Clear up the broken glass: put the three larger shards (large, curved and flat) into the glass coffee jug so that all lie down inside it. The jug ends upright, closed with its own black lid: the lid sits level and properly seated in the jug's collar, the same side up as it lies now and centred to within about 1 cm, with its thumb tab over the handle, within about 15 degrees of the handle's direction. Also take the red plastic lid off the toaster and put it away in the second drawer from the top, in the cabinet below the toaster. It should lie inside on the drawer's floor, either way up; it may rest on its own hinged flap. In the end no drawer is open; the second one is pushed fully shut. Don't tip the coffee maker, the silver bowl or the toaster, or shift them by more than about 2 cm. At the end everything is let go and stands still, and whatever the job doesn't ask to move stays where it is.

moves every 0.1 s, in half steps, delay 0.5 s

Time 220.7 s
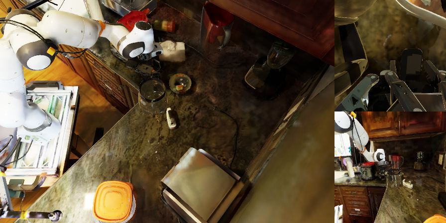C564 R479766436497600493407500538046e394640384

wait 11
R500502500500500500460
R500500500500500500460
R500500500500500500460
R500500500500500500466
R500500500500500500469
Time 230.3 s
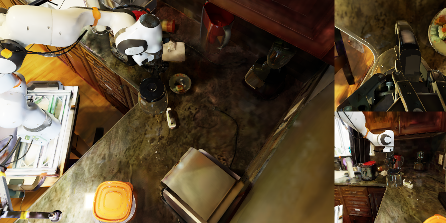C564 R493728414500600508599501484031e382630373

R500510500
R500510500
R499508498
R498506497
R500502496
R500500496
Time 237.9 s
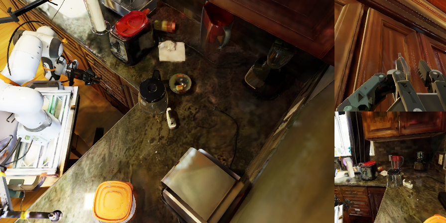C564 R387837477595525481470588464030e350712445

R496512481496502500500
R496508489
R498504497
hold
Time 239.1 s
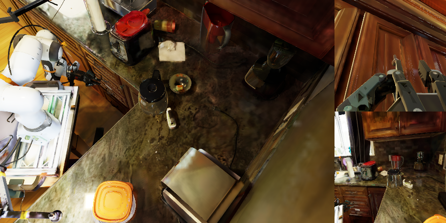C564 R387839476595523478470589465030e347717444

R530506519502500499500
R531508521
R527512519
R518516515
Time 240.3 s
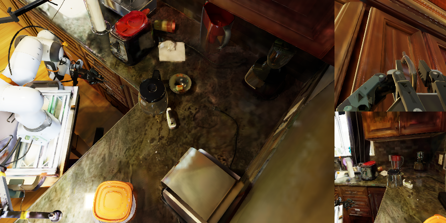C564 R393838479595521477472589465030e348718444

R500506500
hold
hold
hold
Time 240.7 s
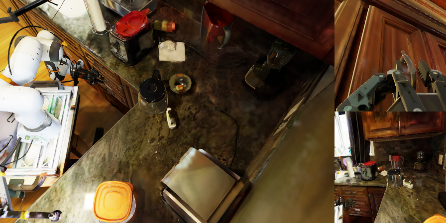C564 R393839480595522478471589465030e348718444

R500500500500500500470
R500500500500500500470
R500500500500500500473
R500500500500500500482
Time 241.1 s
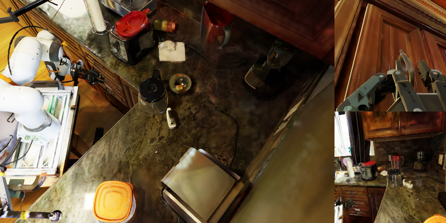C564 R393840480595522478471589465030e348718444

R500500500500500500488
R500500500500500500488
R500500500500500500488
hold
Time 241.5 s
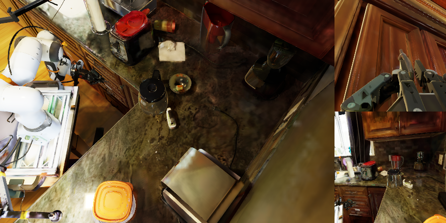C564 R393840480595522478471589465012e347718444

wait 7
R492500491500502500490
R481500481
R469500465497506499490
R455500448497508499490
R441500433496510498490
R433500424496510498490
R436500424496510498490
R441500433497508499490e475490501
R454500446498506501490e478488502
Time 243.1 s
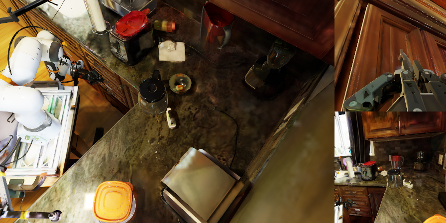C564 R393840479595522477471589465012e347718444

R464500459
R475500471
R482500478
R485500483
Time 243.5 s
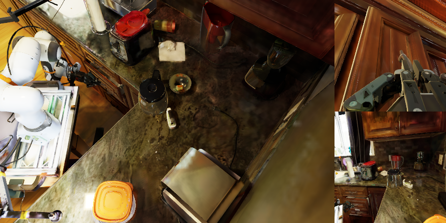C564 R386840471594520473471588463012e344718444

R485500483
R485500483
R485500483
R485500483
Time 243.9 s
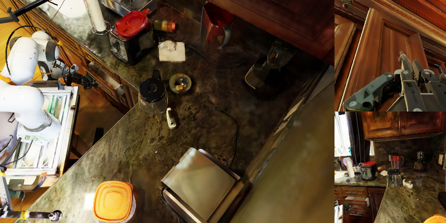C564 R383840468594519472471588463012e342718444

R485500483
R485500483502502503520
R485500483502502503520
R485500483502502503520
R491496489503500501512
R500490496
R505490501
R505490504
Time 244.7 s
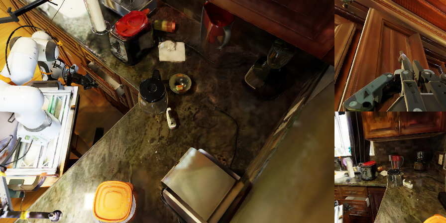C564 R383840467594520471470588463020e342718444

R506492506
R505496504
R505500501
R504502500
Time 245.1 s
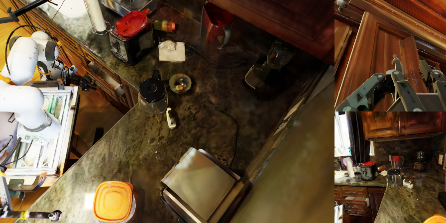C564 R381841465594520471470588464032e342718444

R504502500
R485498507498516504500
R463494513497532507500
R439490518493546516500
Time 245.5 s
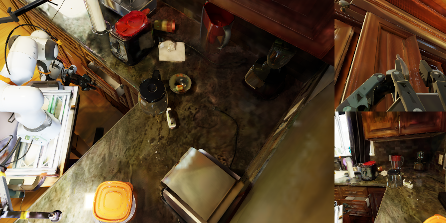C564 R381839466594521471470588464032e342716444

R423486523489556525500
R433496510486536546514
R450506495485514565514
R468506482487494575511e594386504
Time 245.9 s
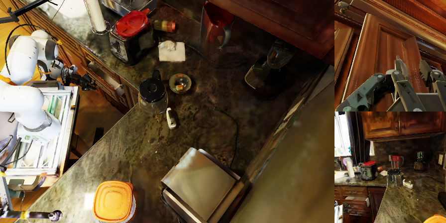C564 R380839466592522467467588466032e343716444

R477494477489480579500e607360496
R482444501492456565500
R480400528498434550500
R480370552503418540500
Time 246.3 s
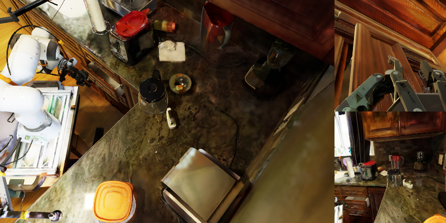C564 R370838470578537450445578471043e347712444

R476356561507412535500
R485374579514420531500
R497396595520430530500
R511452589518452522500
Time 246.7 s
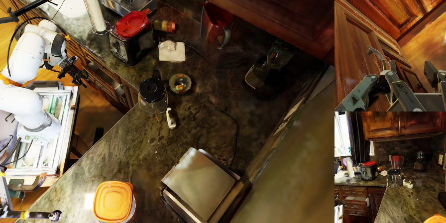C564 R367838471566562458425554461046e359696443

R520504576513470513500
R519536554506482506500
R511556542501488502500
R504552537500492500500
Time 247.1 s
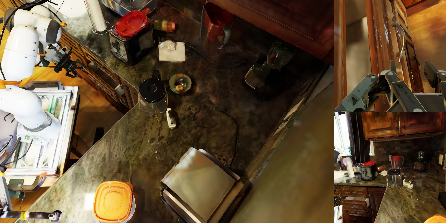C564 R363821483564576490436546438046e364675438

R500546539500492500500
R500534539502494499500
R501524537502494499500
R500518535501494497500
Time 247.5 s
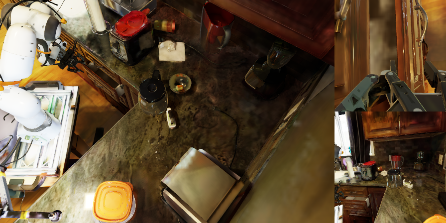C564 R366820489560580501440545434046e368670435

R499514533501492497500
R499514533501492497500
R499514533501492497500
R500512528
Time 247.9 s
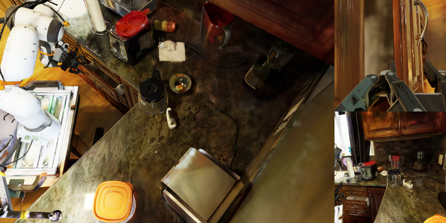C564 R367824490559581500440545434046e368673436

R500510519
R502506511
R502502503
R503498498
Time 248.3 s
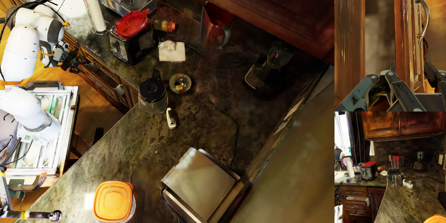C564 R366825492559581502441545433046e368674437

R502494496
R502494496
R502494496
R502494496
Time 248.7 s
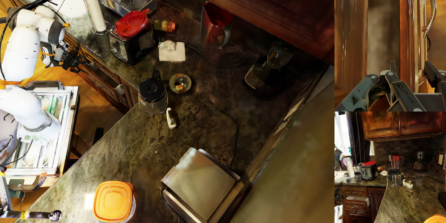C564 R366827495559580503442545432046e368676438

R502494496
R502494496
R501494497
R501494497
R499494498
R499494498
R498494497
R498494497
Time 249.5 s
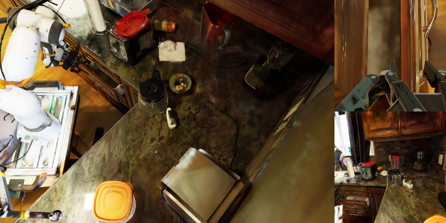C564 R367826495560580503443546432046e368676438

R498496497
R501496497
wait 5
R488502484496502505500
R474504469489504509500
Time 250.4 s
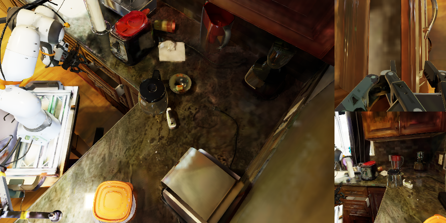C564 R367826494560580503443546432046e368676438

R453504444481504516500
R438502428475504520500
R423502411471504525500
R412504396467504527500
R406506391465504528500
R405508389465504528500
R406510391465504528500
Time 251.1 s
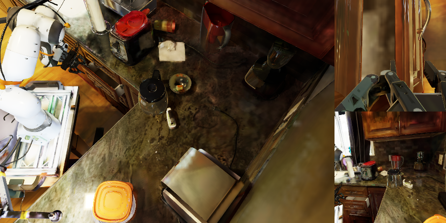C564 R363826490557582498440540431046e369675437

R409512391465504531500
R419512404470504527500
R432514417472504524500
R446516437479504520500
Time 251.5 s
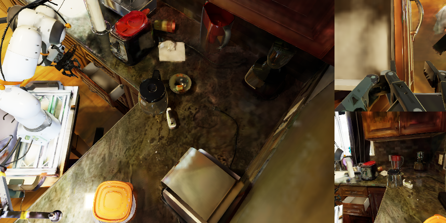C564 R353825478548586485435524427046e371673436

R458518453481504516500
R470518469487504513500
R478516478490504511500
R481516484492502510500
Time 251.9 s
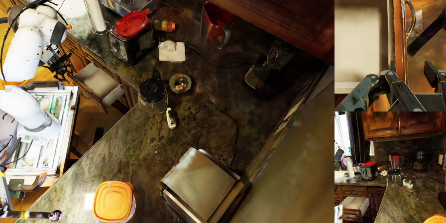C564 R343824466539588474433507426046e372673435

R482516485493502509500
R480516486492502507500
R480516486492504507500
R481516488492504507500
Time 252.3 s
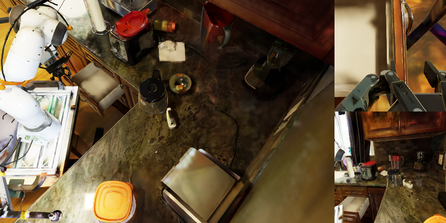C564 R340825462536588469433502426046e373673435

R485516490494502506500
R488514496496502505500
R491510501
R493506504
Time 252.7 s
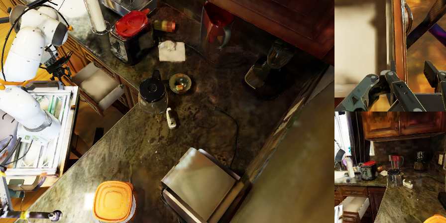C564 R339825461535588468433500426046e374673435

R495502508
R496500509
R498500508
R498500508
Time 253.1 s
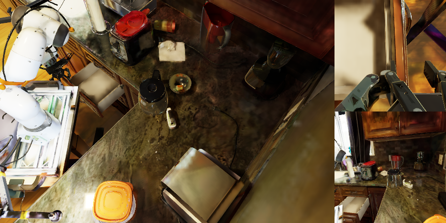C564 R338826459533588466432497426046e374675435

R498498508
R500498507
R500498504
R502498503
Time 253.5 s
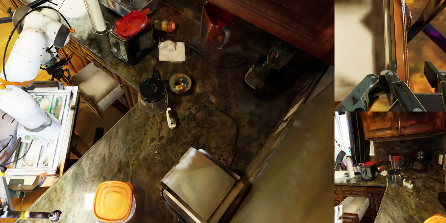C564 R338827459532588465432496427046e375676435

R502498503
R502498503
R503470510503500501500
R507440515
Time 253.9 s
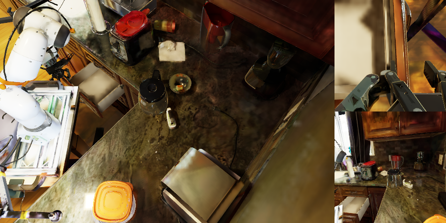C564 R337827460532588465432496427046e375676436

R542414519524506497500
R584392520545512489500
R629386509569520482494
R655386493583526478494
R654376468570530481500
R641364451552532485500
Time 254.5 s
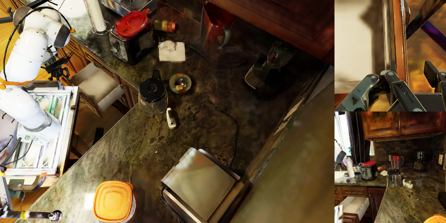C564 R335823462530589467431496428046e376672433

R623348445538532489500
R612338449533532489500
R603332450532532490500
R598330450529534490500
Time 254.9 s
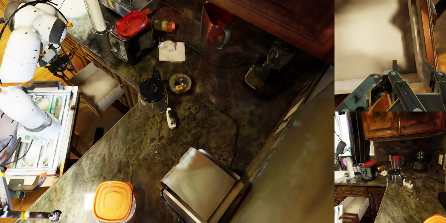C564 R353811467534594494424524440040e378655421

R595328457522536494500
R596328466517538497500
R594326478514540501500
R593324491514540503500e348468363
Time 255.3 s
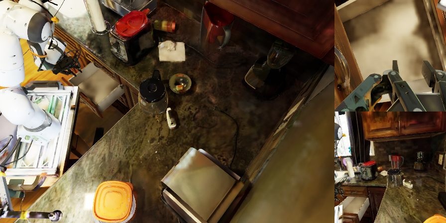C564 R369793463534594503415533459040e372637402

R594324497515542505500
R591328499513542506500
R590340502510542508500
R591352504508540509500
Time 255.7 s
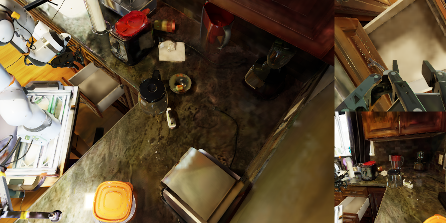C564 R381772461533594502408533479040e355625383

R601366505509540511500
R609376507508542514500
R617382504509542515500
R622386506509542515500
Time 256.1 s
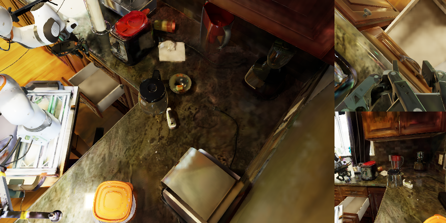C564 R395747462529596502404529503040e341622370

R629394513510542517500
R632404521509544518500
R640426539511548522500
R646446557510554524500
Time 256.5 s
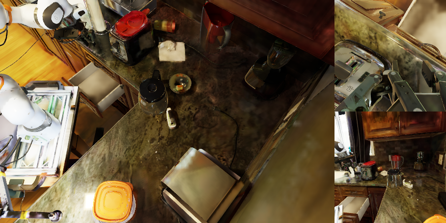C564 R410728463524597502406523525040e340621366

R631474563509550523500
R616494566506544522500
R586506553503534517500
R561506540501526513500
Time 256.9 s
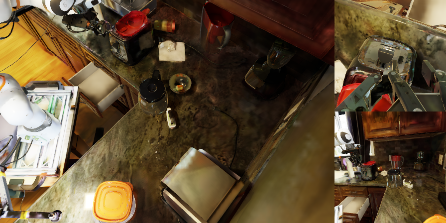C564 R428712465518598505412514545040e347622369

R538500524500518507500
R522494510499512505500
R513492499499508503500
R509492495498506501500
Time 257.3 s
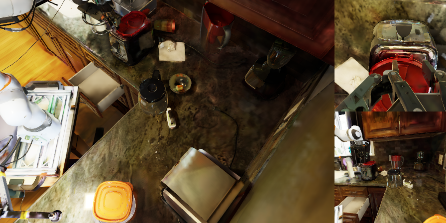C564 R444709473509599507422503563040e360623377

R507494491498506501500
R507496491497506502500
R507498491498506501500
R508498493
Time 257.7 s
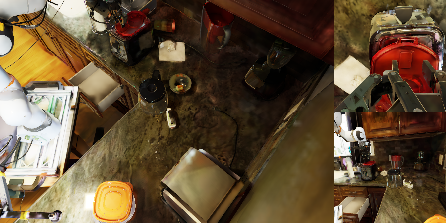C564 R448709477507599508425500566040e366626382

R507502496
R503502498
hold
hold
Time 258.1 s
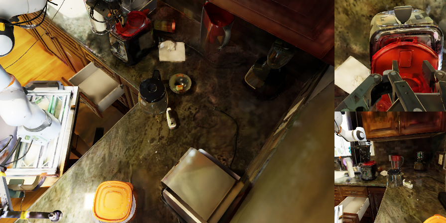C564 R448709477506600507426500568040e366626382

hold
hold
R502520508493502504500
R504542514486506508500
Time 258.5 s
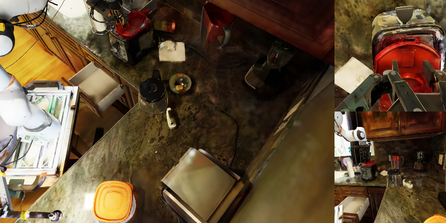C564 R449709476506600507427500569040e367626382

R505560520485506509500
R507572524488506507500
R507562519491502505500
R507546512
R505526509
R504512507
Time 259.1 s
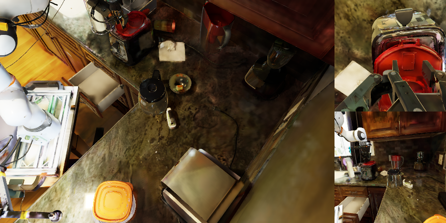C564 R448712476503600503429500570040e369627384

R503504505
R502504503
R502504503
R502504503
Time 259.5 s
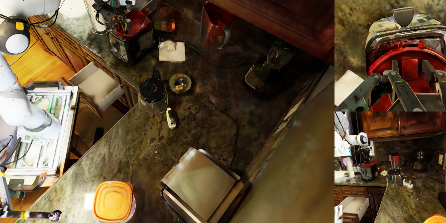C564 R449721478499600499430500571040e374630388

R500504504
R500504504
R500504504
R501504502
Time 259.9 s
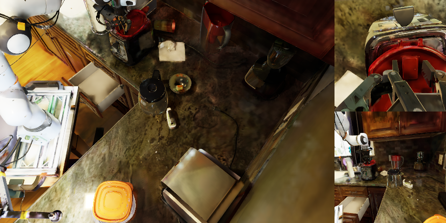C564 R449721478499600499430500571040e375630388

R500504500
R500504500
R499504498
R499504498
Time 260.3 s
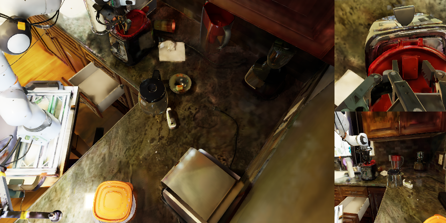C564 R449721479500600499430501571040e375630388

R498504497
R498504497
R498504497500500500460
R498504497500500500460
